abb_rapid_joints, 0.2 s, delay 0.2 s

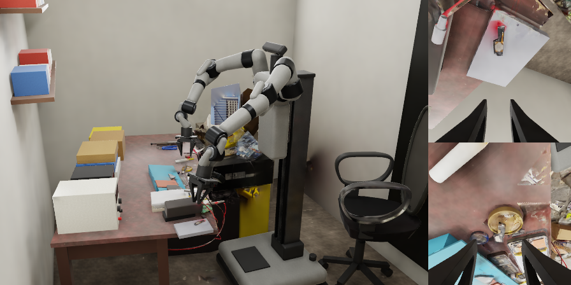R joints -70 40 -89 -94 -123 -42 15, 404 -116 74, 11 23 -97, -88 48 1, 44. L joints -69 39 -80 -35 -64 -44 -13, 526 435 113, 31 15 -94, -43 90 0, 22. Camera 925 1694 822, -33 -88 -34, -94 35 0
T_ROB_R: MoveAbsJ [-70.4,40.2,-88.8,-93.8,-122.6,-42.3,14.7], vmax, fine, tool0;
T_ROB_R: g_MoveTo 44.3;
T_ROB_L: MoveAbsJ [-69.4,38.5,-79.8,-35.4,-64.2,-43.9,-13.0], vmax, fine, tool0;
T_ROB_L: g_MoveTo 22.3;

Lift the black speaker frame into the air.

T_ROB_R: MoveAbsJ [-73.2,36.5,-93.3,-89.7,-118.8,-38.9,14.0], vmax, fine, tool0;
T_ROB_R: g_MoveTo 43.9;
T_ROB_L: g_MoveTo 22.8;
